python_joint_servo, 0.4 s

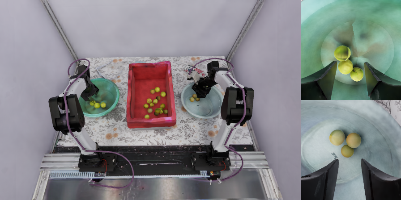R joints -3 111 82 -50 -21 -61, 390 -292 76, 21 35 -91, 87 -50 1, 43. L joints 8 103 73 -39 -15 -37, 376 387 82, 31 30 -90, 74 -67 3, 50. Camera -167 17 956, 50 0 -86, -1 -100 -1
right.servo_j([-0.051, 1.933, 1.428, -0.872, -0.369, -1.065])
right.gripper.move(0.043)
left.servo_j([0.148, 1.803, 1.276, -0.680, -0.254, -0.642])
left.gripper.move(0.050)

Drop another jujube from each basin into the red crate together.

right.servo_j([-0.065, 1.950, 1.426, -0.879, -0.396, -1.083])
left.servo_j([0.161, 1.808, 1.247, -0.694, -0.266, -0.631])
left.gripper.move(0.051)
